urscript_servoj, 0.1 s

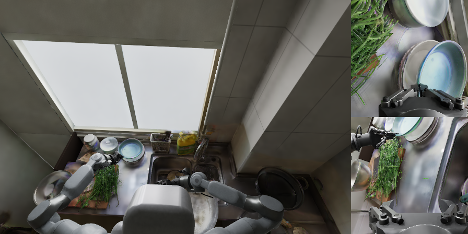R joints 5 27 -61 119 130 -26 15, 377 17 417, 15 77 -62, 31 -64 -71, 89. L joints 20 -29 23 -83 -156 9 -41, 609 327 337, 57 -25 -78, 71 -33 62, 5. Camera -58 -62 1542, 68 0 -73, 3 -100 3
servoj([0.0918, 0.4710, -1.0655, 2.0722, 2.2682, -0.4526, 0.2591]) # right
rq_move(1) # right
servoj([0.3517, -0.5102, 0.3950, -1.4539, -2.7147, 0.1573, -0.7239]) # left
rq_move(242) # left

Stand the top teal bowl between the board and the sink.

rq_move(0) # right
servoj([0.3511, -0.5083, 0.3923, -1.4567, -2.7151, 0.1585, -0.7196]) # left
rq_move(255) # left
